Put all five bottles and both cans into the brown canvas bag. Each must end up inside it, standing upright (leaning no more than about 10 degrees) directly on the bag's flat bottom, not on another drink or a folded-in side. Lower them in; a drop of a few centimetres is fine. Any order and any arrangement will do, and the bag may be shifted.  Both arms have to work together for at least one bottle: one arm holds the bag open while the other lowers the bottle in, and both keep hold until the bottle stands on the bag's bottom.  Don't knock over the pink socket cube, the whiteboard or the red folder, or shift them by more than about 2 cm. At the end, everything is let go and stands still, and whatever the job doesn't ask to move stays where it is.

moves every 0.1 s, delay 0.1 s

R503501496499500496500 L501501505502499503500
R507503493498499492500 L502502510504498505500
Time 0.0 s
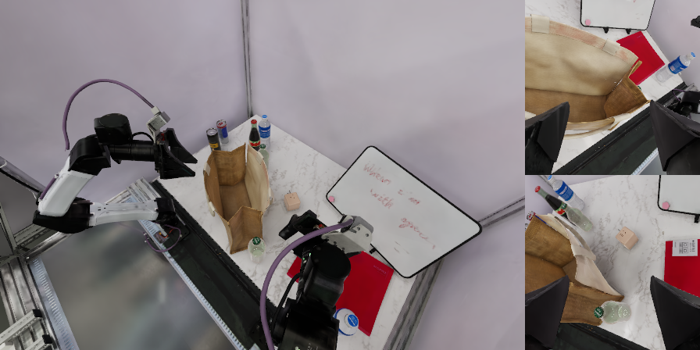C553 R530625303527533591579546460085 L451621347597522512521459411085

R517507481494499481493 L505506525510496513500
R527511470490500471493 L507505537515494519500
R537520452485505467481 L506507554518493528500
R542527439481510466485 L504513566518493535500
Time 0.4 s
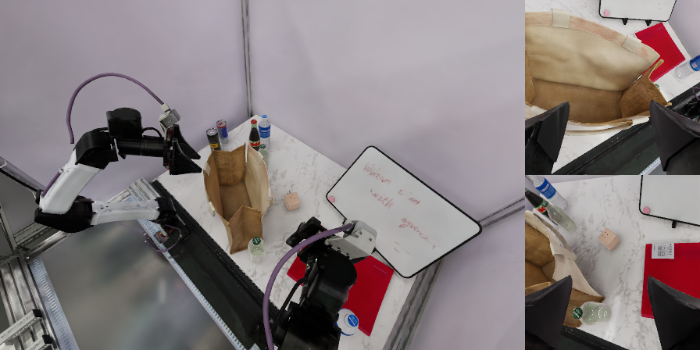C553 R536628298535533588584531455076 L454624355592535519531467411085

R541536429480521477488 L498521579513490538500
R537542426481528488500 L493527583508489539500
R529546429485534498500 L487530580501489535500
R525547430489538503500 L483529577498488531500
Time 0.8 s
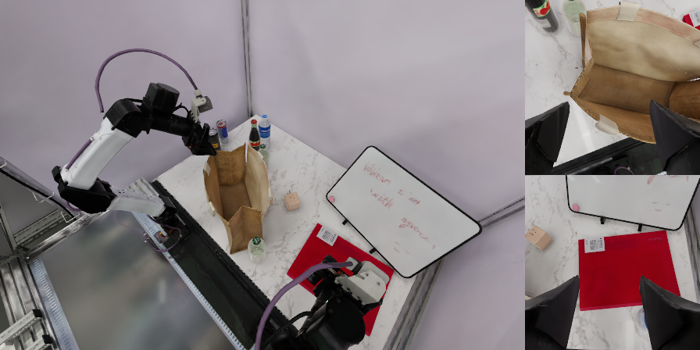C553 R550637276564535568571505430063 L458632380570564532550488414085

R518543442493533504500 L479527575495487525500
R515538452495529503500 L479526574494486521500
R513530470496519501500 L477528573493485517500
R510523485497511500500 L477530572492484515500
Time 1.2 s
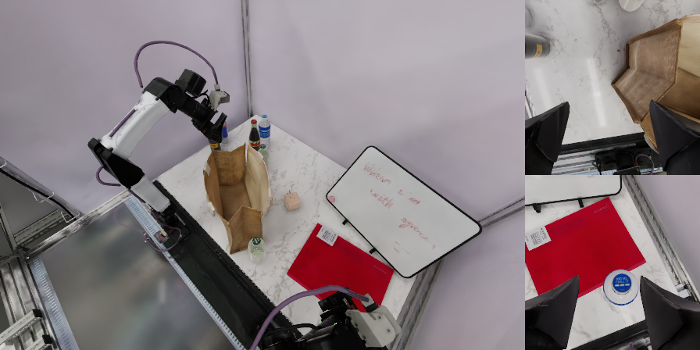C553 R557652258582543538542502409063 L454644406544583533565496424085

R508508494499505497500 L474531570493483511500
R507498497500503496500 L474531570494483509500
R506492498501503495500 L472532565496484506500
R505491498501502495500 L473531563498484505500
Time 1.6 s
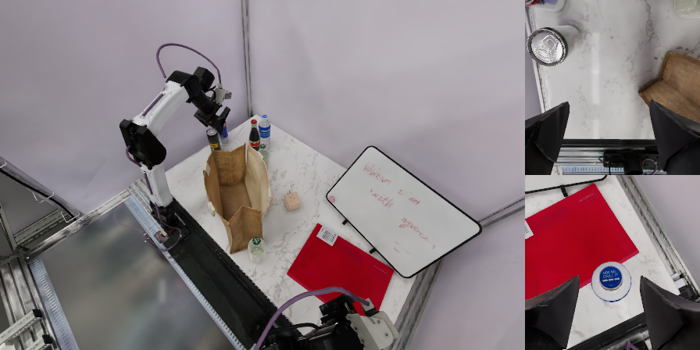C553 R558658256582546533538500407063 L447658430527591530578497437085

R504492498501502496500 L477529551500487503500
R504493499502502496500 L484525544503490501500
R503494499501501497500 L491516530504493499500
R502496499 L497510521505495499500
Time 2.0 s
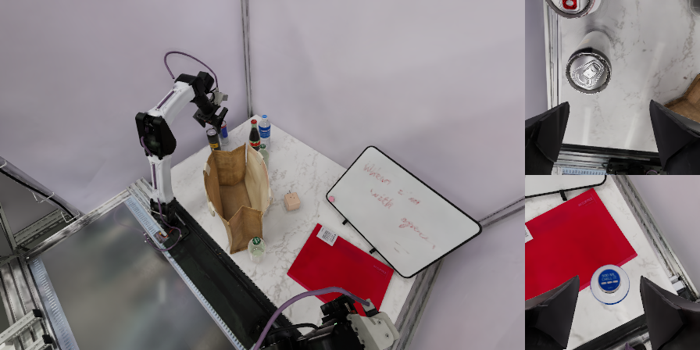C553 R559657256583544533537500407063 L440670444519594528585498447085

R502498499 L499505512504497499500
L499504507502497500500
L499500505502498500500
L498498505502498500500
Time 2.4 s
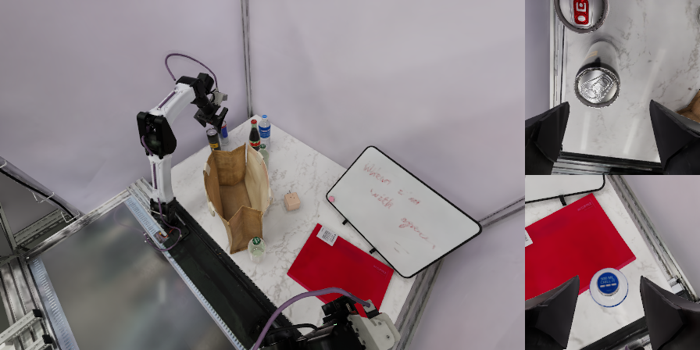C553 R559656256584543533536500407063 L440673447519593531586499448085

L498499504
L498499503
L498499503
L498499502
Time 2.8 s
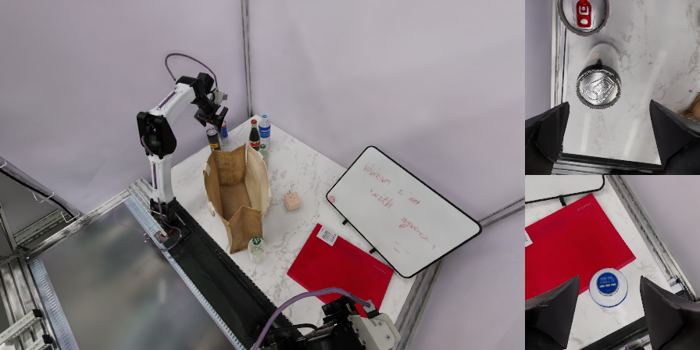C553 R559656255584543532536500407063 L440672448519593532586500449085

L498499501
hold
hold
hold
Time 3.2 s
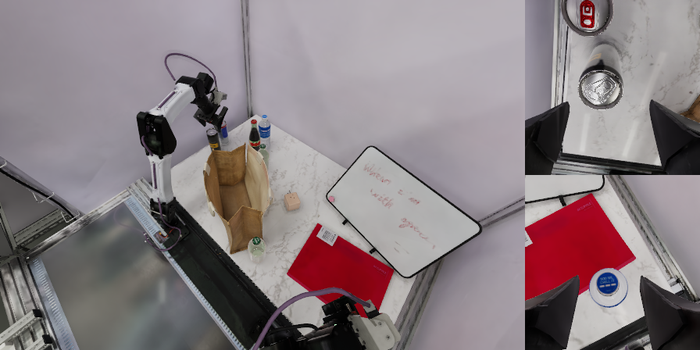C553 R559656255584543532536500407063 L440672448519593532586500450085

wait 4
L499502500
L497505500
L494513502
L491519502
L493522504
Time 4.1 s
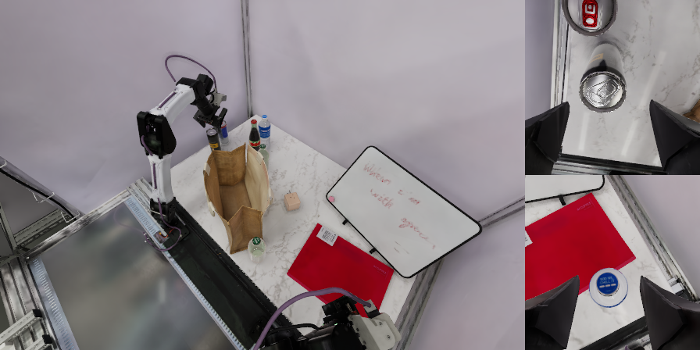C553 R559656255584543532536500407063 L439676448518593531587500451085

L497520506503501499500
L502516507504502498500
L505514508505503498500
L505508507505503498500
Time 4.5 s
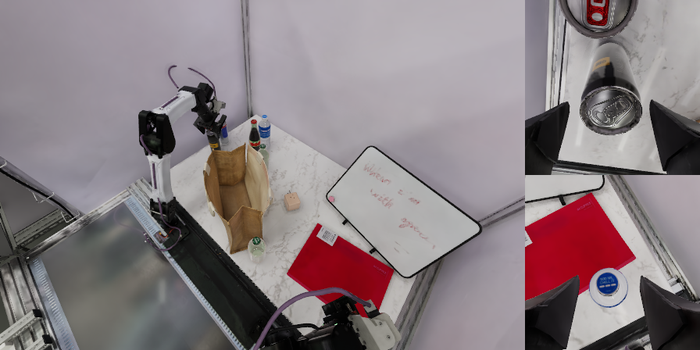C553 R559656255584543532536500407063 L436685449517594529588499452085

L504505506505503498500
L504500504504503499490
L503497503503503499490
L503494501503503499493
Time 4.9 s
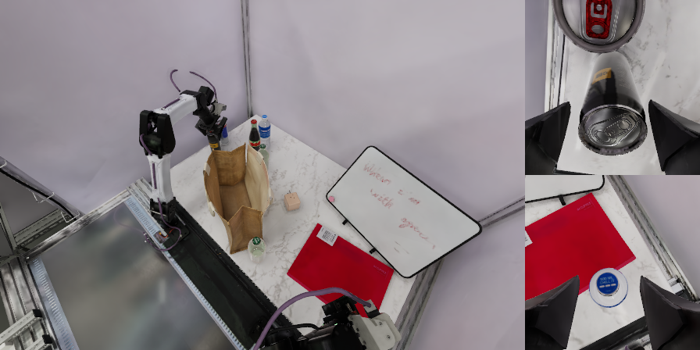C553 R559656255584543532536500407063 L437689450517594531588500452076

L503494500502503499500
L502494500502503499500
L502495499502503499500
L502495499502502499460
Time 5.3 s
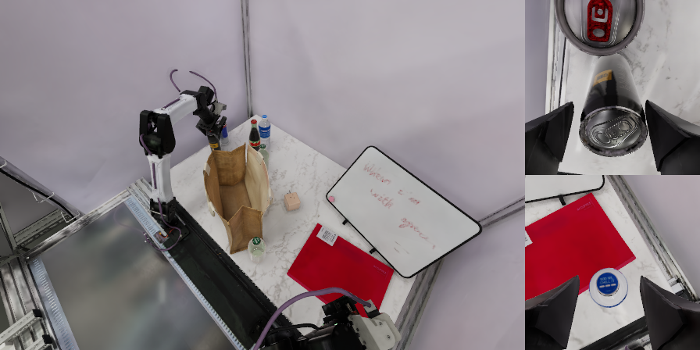C553 R559656255584543532536500407063 L437689451517593531588500452076

L502495499501502499460
L502494499501501499460
L501493499502501500460
L501493499502500500460
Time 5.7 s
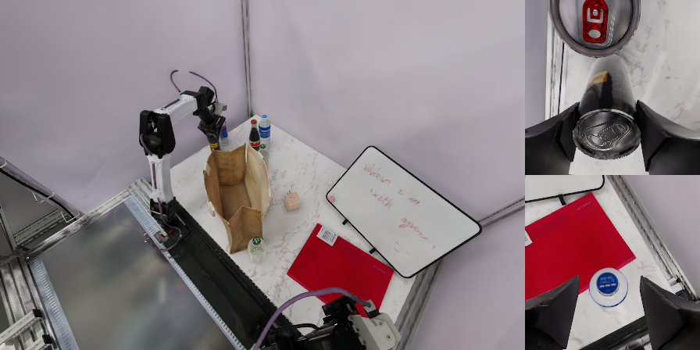C553 R559656255584543532536500407063 L437689451518593531587499451057

L501494499501500500460
L500490501
L500486502
L500476502
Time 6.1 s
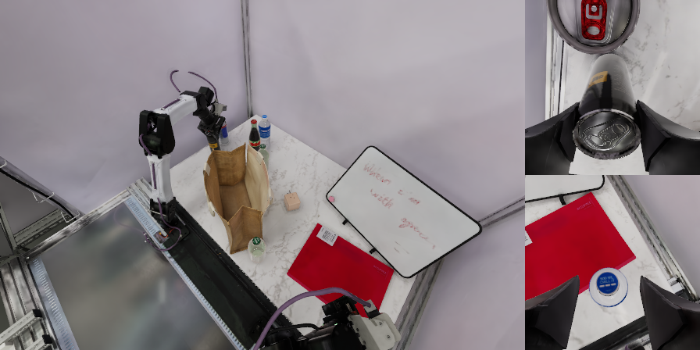C553 R559656255584543532536500407063 L437689450518593531587499451057

L501466502
L501456504503500499490
L501454504
L500459501
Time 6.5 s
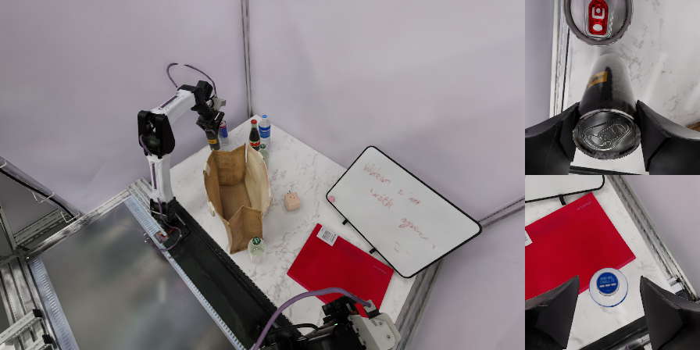C553 R559656255584543532536500407063 L437680451519593533587500451057

L500464498
L500479498497500501490
L500493497494500502490
L500506498493500502490
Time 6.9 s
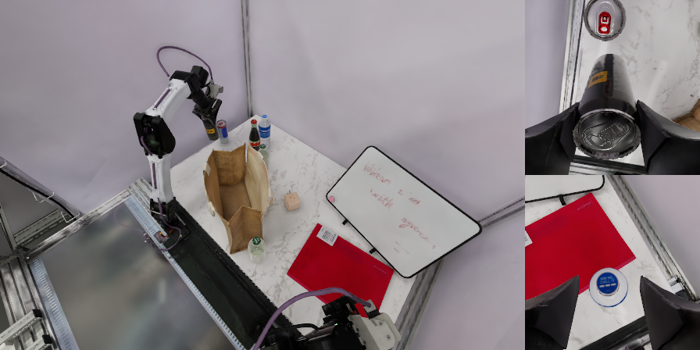C553 R559656255584543532536500407063 L437665451520591537587501450057

L501511500494500502490
L501511501496500501490
L502508503
L502507505
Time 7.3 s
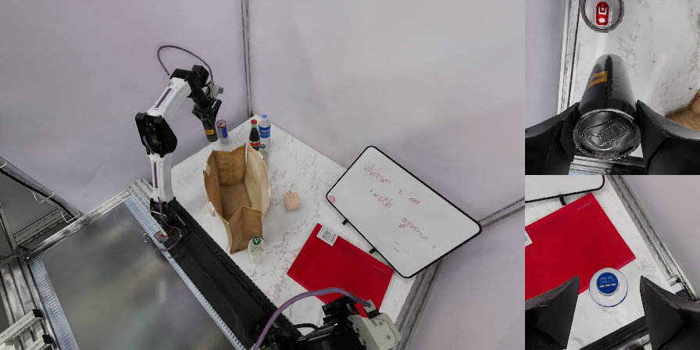C553 R559656255584543532536500407063 L437665450519592534587500450057

L502507505
L502507505
L501505504
L501501502
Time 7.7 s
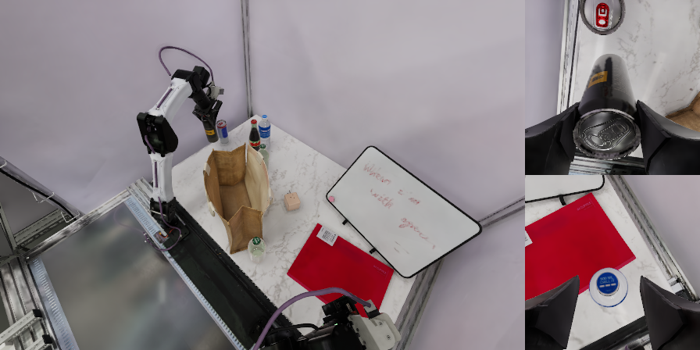C553 R559656255584543532536500407063 L437667450519593532587500450057

L501498501
L501496501
L500498500
hold
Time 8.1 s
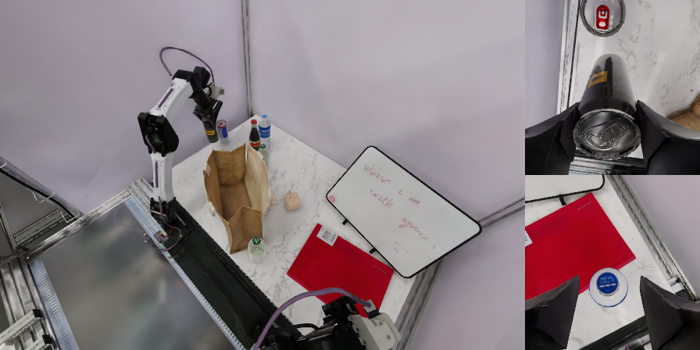C553 R559656255584543532536500407063 L437668451519593532587500450057

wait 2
L504495496
L508491492501499500490
L517479481503499499490
L525467471506498498490
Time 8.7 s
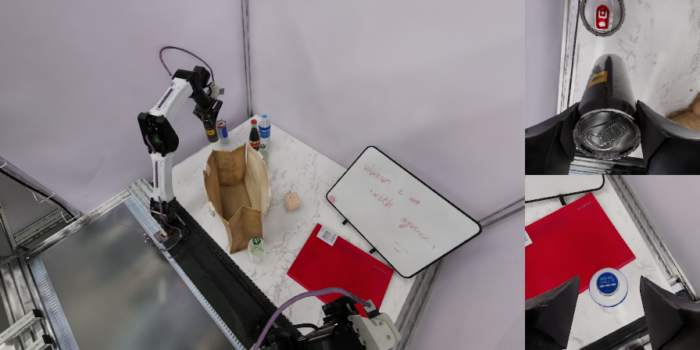C553 R559656255584543532536500407063 L438667450519593532587500450057

L535448455510498496490
L538433443513498494490
L536425437516499491490
L533427437517500489490
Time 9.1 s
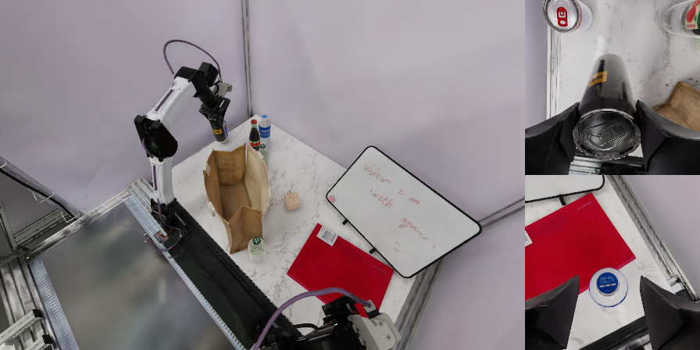C553 R559656255584543532536500407063 L451654439524589539584501446057

L527434439517503488490
L525439442517505487490
L523441442518508486490
L523439442519510484490
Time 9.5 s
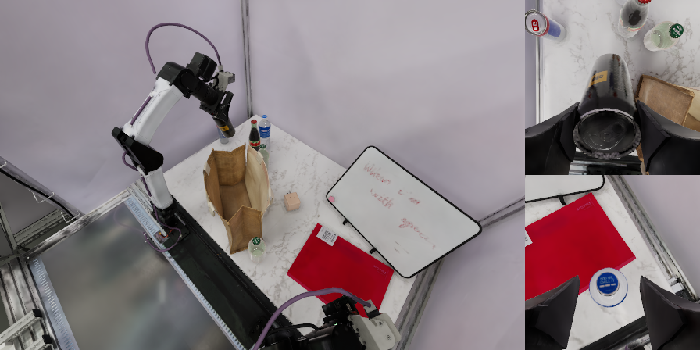C553 R559656255584543532536500407063 L461633418539577550578500438057

L522442438518513482490
L523444436518516480490
L522464436512517484490
L523480437508518487490
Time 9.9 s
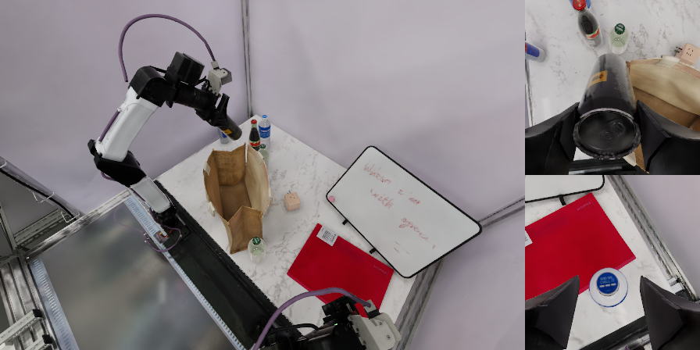C553 R559656255584543532536500407063 L467617393559564549564501423057

L525510444501516496490
L528534450497513503490
L528556459494508510490
L527567465493505514490
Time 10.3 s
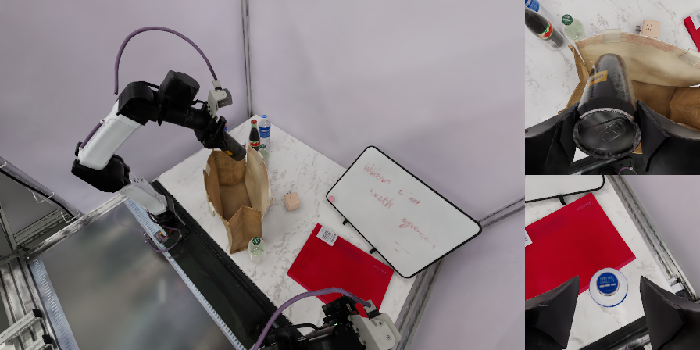C553 R559656255584543532536500407063 L471622370568566532543500410057

L522572469492501515490
L519573471493498515490
L517572474493496514490
L514571476494495514490
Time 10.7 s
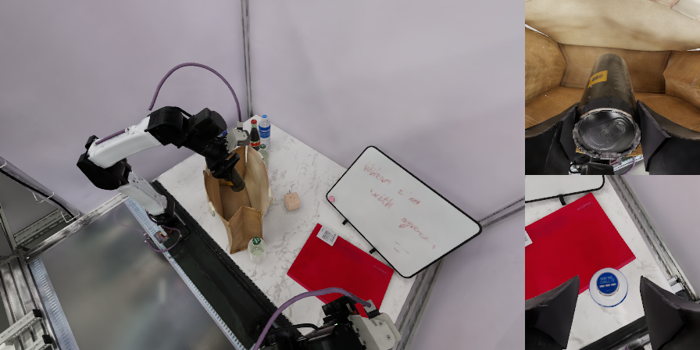C553 R559656255584543532536500407063 L474648356551584518534500406057

L510564481495494511490
L507557484497493509490
L506550488498493506490
L505545492499494505490
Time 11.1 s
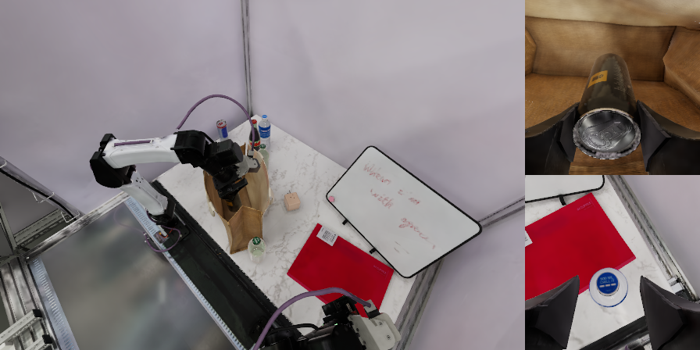C553 R559656255584543532536500407063 L473665349539591513535499406057

L505539497500494503490
L505535500501495501490
L505529501502496500490
L505526501502497499490
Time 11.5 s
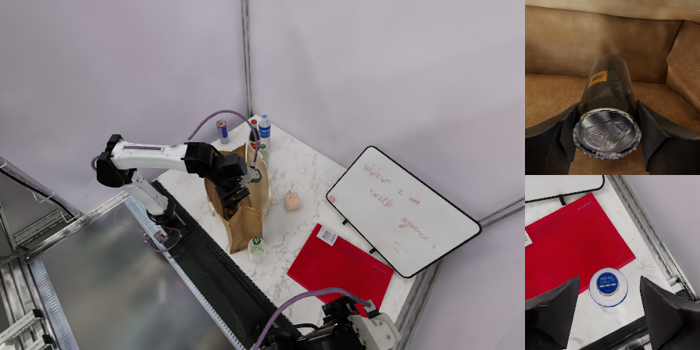C553 R559656255584543532536500407063 L473675347534593512537499407057

L505518502502497499490
L504513503502497499490
L503509503502497499490
L502509503502497500490
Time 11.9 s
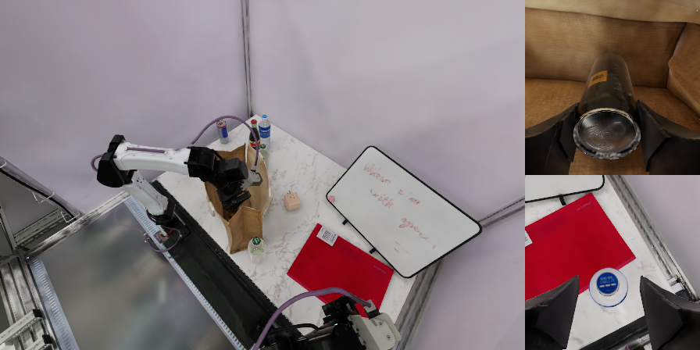C553 R559656255584543532536500407063 L474678347535593512537498407057

L501509503502497500490
L500509503502497501490
L499508503502497501490
L500505502502498501490
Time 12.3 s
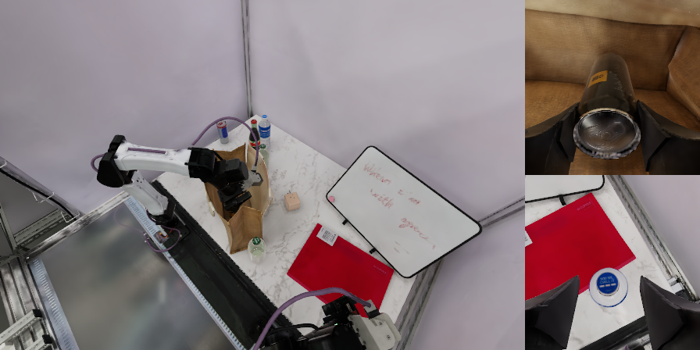C553 R559656255584543532536500407063 L474679347535593513538498408057

L501503502
hold
hold
hold
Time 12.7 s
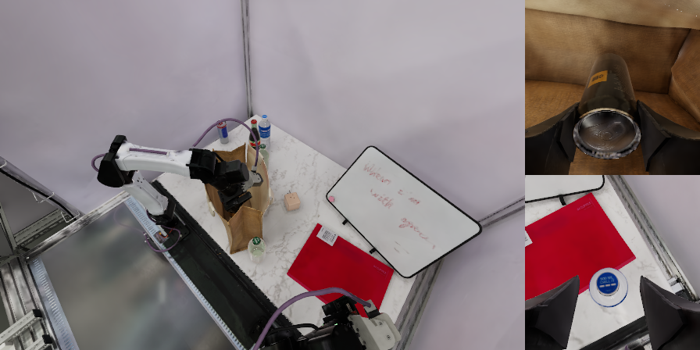C553 R559656255584543532536500407063 L474680348535593515540500408057

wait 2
R501504501 L495505499
R503509502 L492509498
R507519505 L487514496
R512529507 L484512495
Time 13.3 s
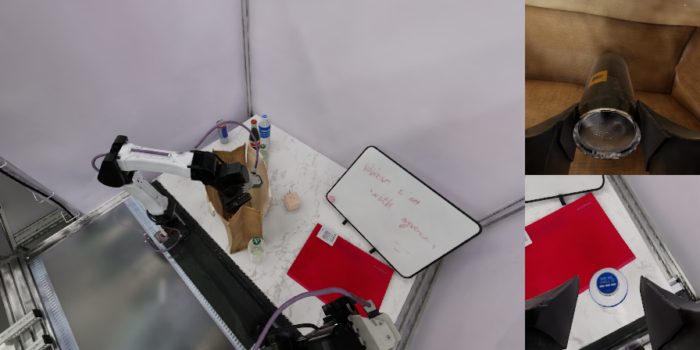C553 R559656256584543532536500407063 L473683348532593515540501408057

R515538507 L489507496500500496490
R517537506 L495504498500500495490
R516527504502503498500 L501499500500499495490
R514519504502502497500 L502498500500500496490
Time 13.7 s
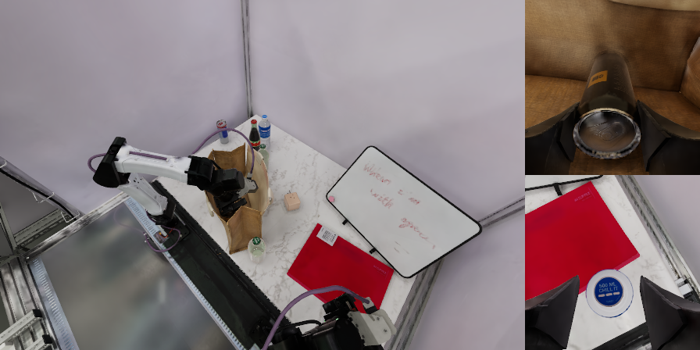C553 R562667257583546532537500407063 L469688346532594515540501408057

R510509503502501496483 L502497500
R507506502501501497483 L500496500
R504505502501501498488 L500497500
R503506501 L500496500
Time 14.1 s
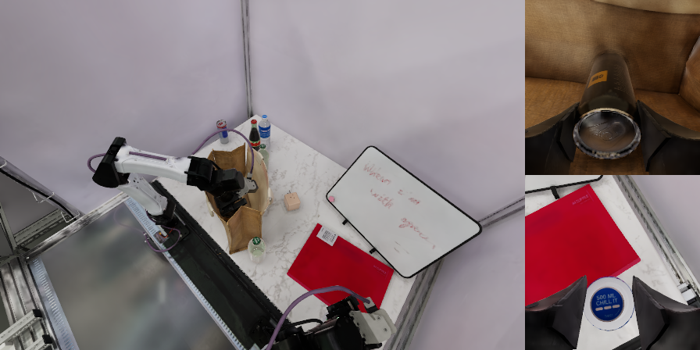C553 R565669258584543532536500407046 L469688346533593515540501408057

R502507501 L500496500
R502508501 L500497500
R501507501500500500460 L500497500
R501504501500500500460
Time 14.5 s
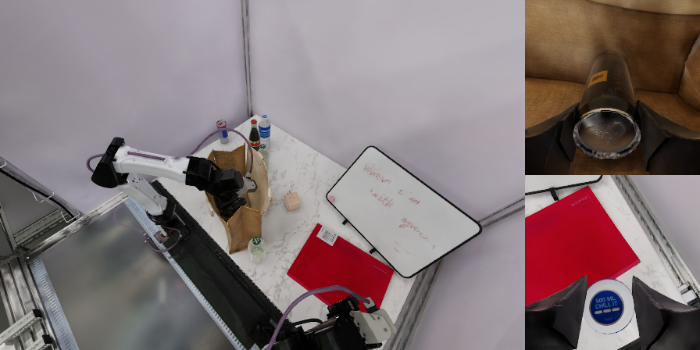C553 R565670258584543532536500407040 L469688346534593515540500408057

R501501500501500499466
R499503499500500501474
R499503499500500501474
R499503500500500501474
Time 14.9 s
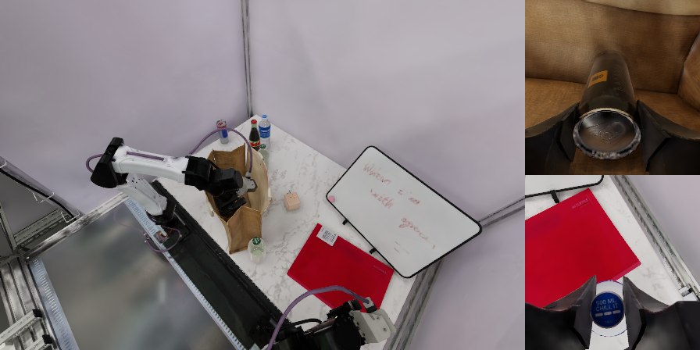C553 R566670258585542532536500407027 L469687346535593515540500408057

R499499500
R499494500
R499481500
R499468500
R499451500
R500433500
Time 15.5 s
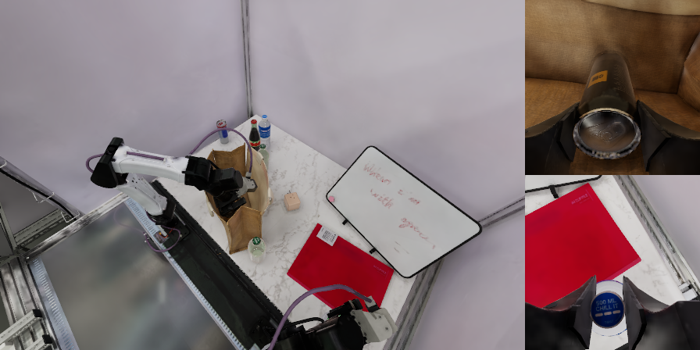C553 R565670258582547531536500407027 L469687346535593515540500408057

R503417501503500492490
R506405503504500488490
R507409503505500487490
R506418502504500488490
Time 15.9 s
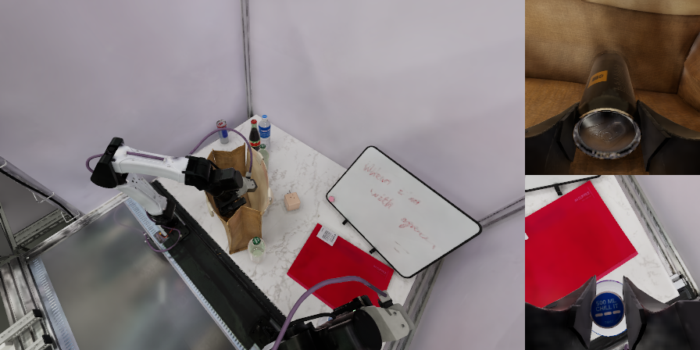C553 R564656258580552530535500407027 L469687346535593515540500408057

R504435501504500489490
R503446501504500490490
R503456501504500489490
R503461501504500489490
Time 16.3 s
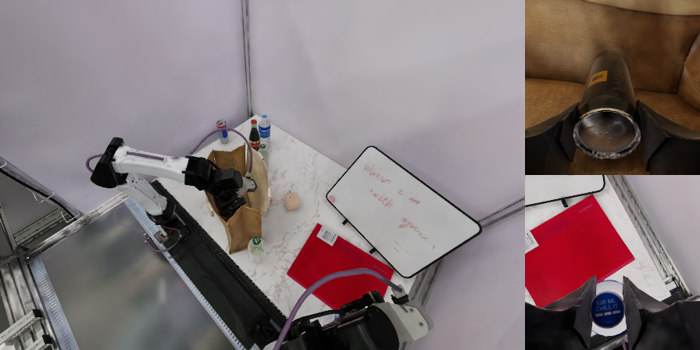C553 R564645258580553530535500406027 L469687346535593515540500408057

R505462502505499488490
R505461502505499487490
R507460503505499486490
R507459504505499486490
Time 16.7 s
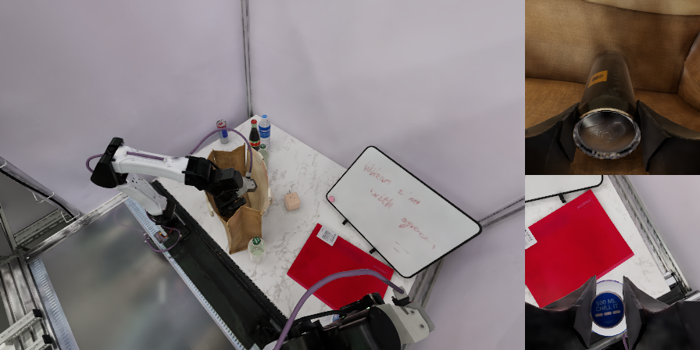C553 R563645257579554529534500406027 L469687346535593515540500408057

R507461505505499486490
R507468504504499488490
R506478504503499491490
R504488502501499494490
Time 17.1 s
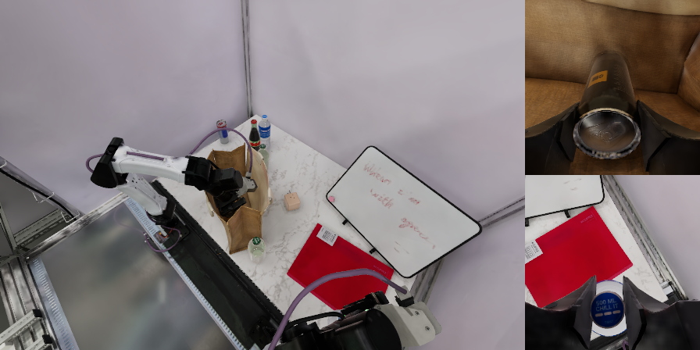C553 R564638258583547531535500406027 L469687346535593515540500408057

R502493501501499497490
R501496500
hold
hold
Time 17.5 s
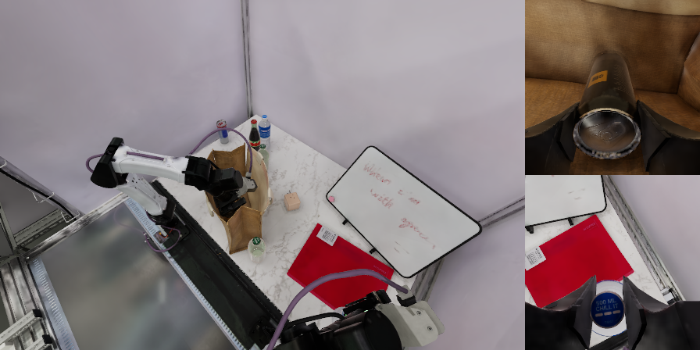C553 R565636258584544532536501407027 L469687346535593515540500408057

hold
hold
R499497505499497500490 L500500500500500500514
R497494511499494500490 L500500500500500500513
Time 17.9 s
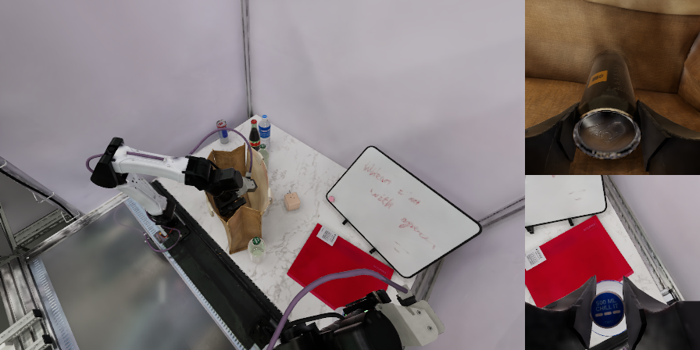C553 R565636258584543533536500407027 L469687346535593515540500408057

R490487528499485500490 L501500500500500500513
R484483542499478501490
R474477557499469502490 L501492500
R466473563499465502490 L500485500
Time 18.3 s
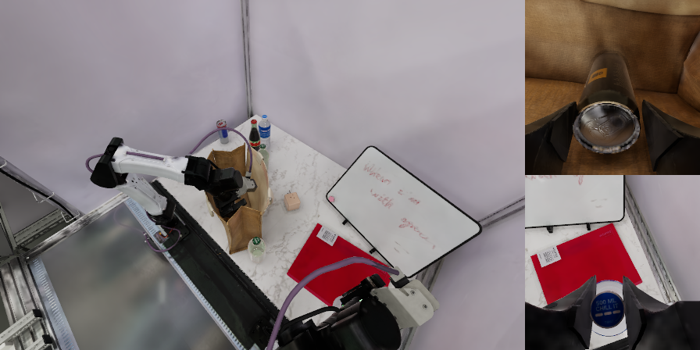C553 R562629268579540547552499414027 L469687346535592515540500408069

R459471564500463501490 L499469500
R454469564501463500490 L496460500
R450469560503464499490 L497453505501499502500
R447467559504465498490 L498453511501498502500
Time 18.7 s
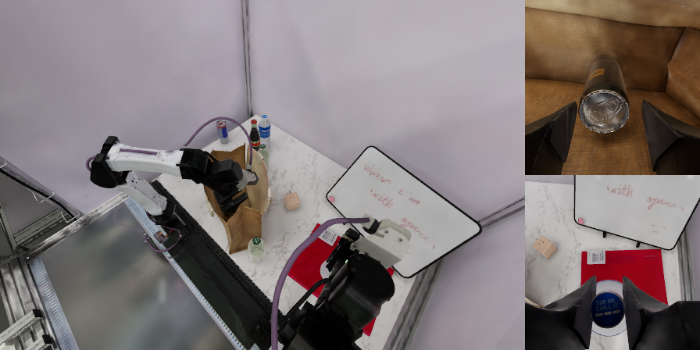C553 R551616290554536576582500442027 L473675347541590515540498408069

R443465555507466498490 L505455530504494499500
R441461554509468497490 L512457547507491496500
R439460554511469498490 L515459565509488493500
R437458555513470498490 L516459573511488492500
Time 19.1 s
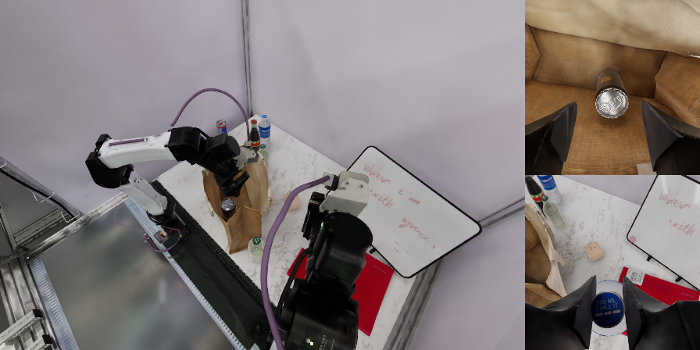C553 R532605308523530593597500476027 L477656355549585521546495411069

R434462556513473500490 L511464580511488493500
R432466556512475501490 L508469585511489495500
R431481558508479502490 L501482589509489499500
R434493560504483502490 L498490591506490501500
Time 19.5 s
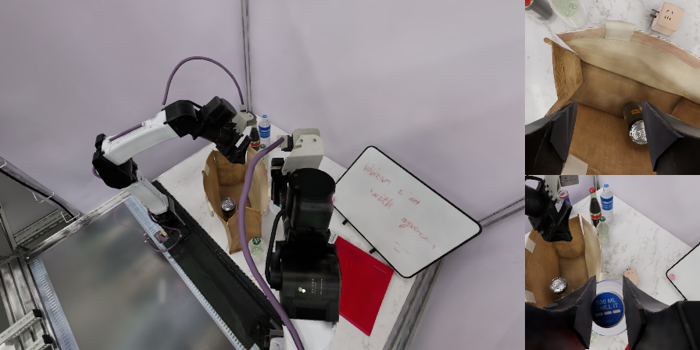C553 R508595328490521597599500510027 L479640384552575541563500422069

R442514561499489501490 L494505590502493503500
R449529560495494500490 L490515589500494504500
R458542557493499498490 L484527585497497505505
R463547554493502498490 L482533582496499504505
